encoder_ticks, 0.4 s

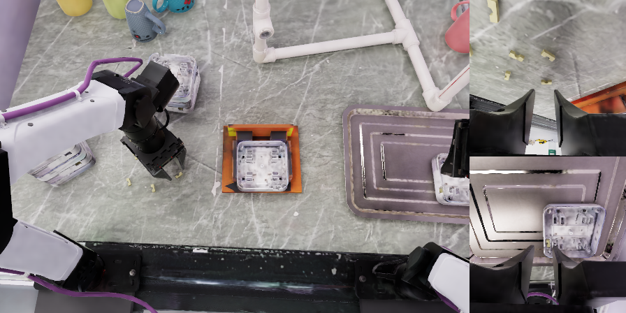R joints -26 69 42 -43 -8 -23, 206 -395 81, 38 -3 -93, -5 -100 1, 30. L joints -26 95 54 -50 2 -70, 208 158 34, -3 -3 -100, 69 -72 0, 30. Camera -2 7 706, 34 3 -94, 3 -100 -2
1748,2830,2526,1557,1955,1791,30,1757,3133,2661,1477,2070,1253,30

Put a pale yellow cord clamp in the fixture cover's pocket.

1748,2830,2526,1557,1955,1791,30,1757,3160,2644,1520,2070,1248,30
